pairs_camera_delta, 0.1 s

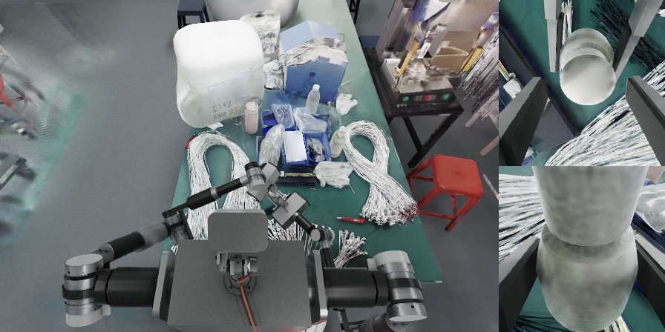R 116 136 1337, -49 -45 75, 72 -69 5, 43. L 97 111 1288, 30 37 88, -59 80 -13, 44. Camera 1301, 0 -55 -84

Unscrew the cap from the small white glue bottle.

R: position x=+0 y=+0 z=+0 grip=-11 | L: position x=+1 y=+2 z=+3 rotation rx=+0.2 ry=+0.1 rz=+0.0 grip=+1
